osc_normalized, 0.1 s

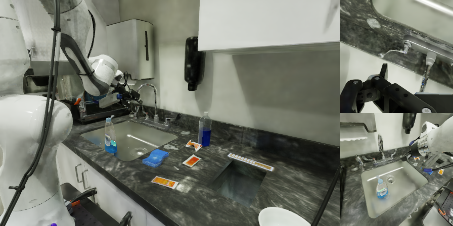R 545 203 198, 73 -18 -66, -7 94 -34, 88. Camera -88 -480 404, 78 56 -27, 58 -81 0

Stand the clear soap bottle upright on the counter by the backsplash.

[-0.074, 0.162, -0.034, 0.068, 0.001, 0.064, -1.00]
